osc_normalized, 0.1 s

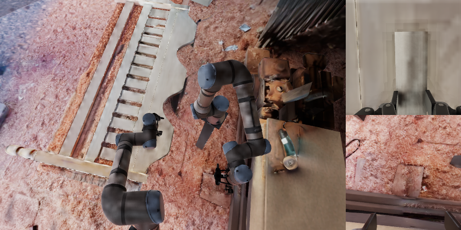R -257 -81 248, 1 0 -100, 46 -89 0, 88. L 294 -102 151, 5 -2 -100, -93 -37 -3, 39. Camera -63 185 1407, 23 -36 -90, -84 -55 0

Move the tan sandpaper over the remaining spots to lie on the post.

[0.000, 0.000, 0.000, 0.000, 0.000, 0.000, -1.00, 0.159, 0.055, 0.025, 0.000, 0.000, 0.000, 1.00]
